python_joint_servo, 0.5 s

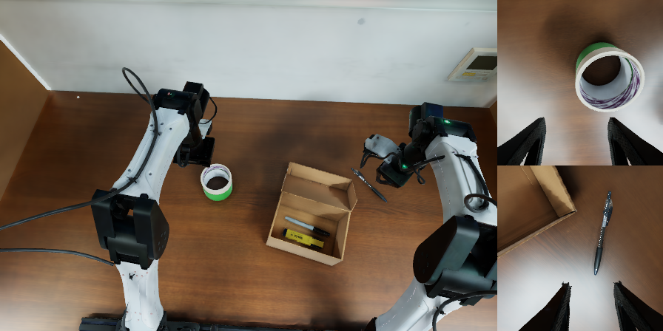R joints -11 117 103 -71 -3 -60, 410 -318 138, 11 4 -99, 75 -66 5, 36. L joints -9 125 119 -85 0 -4, 417 185 150, -1 0 -100, -8 -100 0, 50. Camera 69 33 848, 45 2 -89, 5 -100 0
right.servo_j([-0.192, 2.034, 1.795, -1.241, -0.061, -1.040])
right.gripper.move(0.036)
left.servo_j([-0.157, 2.177, 2.072, -1.476, -0.006, -0.067])
left.gripper.move(0.050)

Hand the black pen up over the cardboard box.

right.servo_j([-0.228, 2.184, 1.831, -1.207, -0.011, -0.981])
